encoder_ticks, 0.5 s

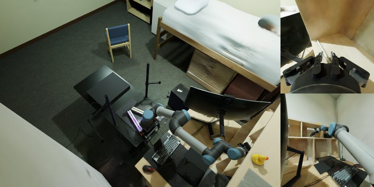R joints -188 -44 23 -93 -42 -59, 868 201 532, 38 70 -61, 88 -47 0, 29. Camera 489 -639 1871, -38 40 -83, 73 69 0
-91,1551,2305,985,1574,1381,29

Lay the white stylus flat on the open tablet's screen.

-85,1556,2311,970,1574,1389,39
